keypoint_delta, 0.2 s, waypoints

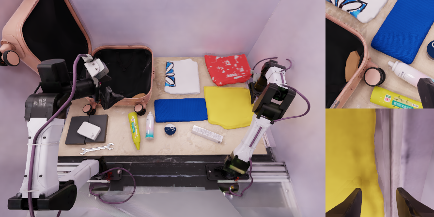R 553 826 504, 16 99 3, 99 -15 -5, 33. L -176 496 362, 76 36 55, 55 11 -83, 90. Camera 858, 0 88 48, 100 0 0

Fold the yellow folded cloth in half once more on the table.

R495521497503499487494501491 L500500500
